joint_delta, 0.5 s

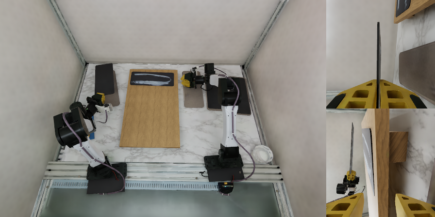R joints 0 144 99 -10 -73 35, 528 -155 49, 20 95 -24, -4 -24 -97, 33. L joints 23 102 27 64 48 93, 402 330 127, 89 -44 -12, -15 -3 -99, 2. Camera -195 44 979, 49 -5 -87, -8 -100 1

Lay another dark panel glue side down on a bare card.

R499500503500502497499 L500501500500503503498
